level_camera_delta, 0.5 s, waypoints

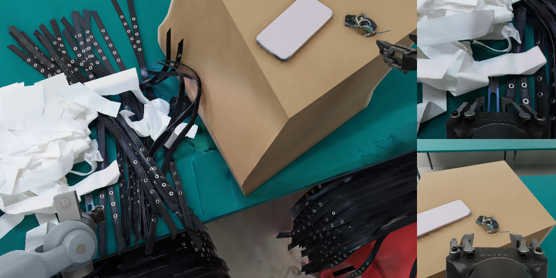R 350 687 529, -18 58 80, 98 1 21, 63. L -301 1111 326, -14 86 49, 96 0 27, 30. Camera 1125, 0 90 43, 100 0 0

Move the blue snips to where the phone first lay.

R500500500500500500501 L500500500500499500480
